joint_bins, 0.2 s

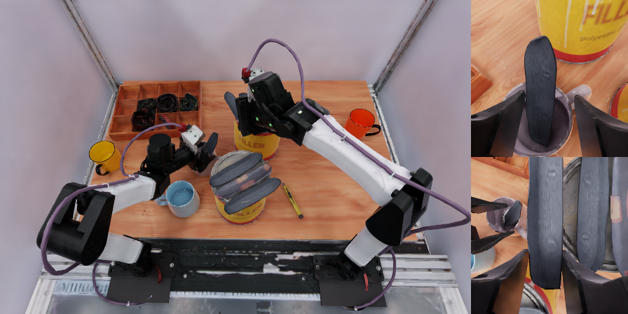R joints 43 96 96 -39 7 15, 347 -4 249, 64 42 -64, 45 -88 -13, 36. L joints -17 83 29 35 27 13, 346 126 107, 67 -68 -29, -72 -69 -5, 59. Camera -118 12 854, 51 2 -86, 2 -100 -2

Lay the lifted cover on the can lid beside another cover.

127 126 122 133 127 127 0 125 137 135 131 130 128 172
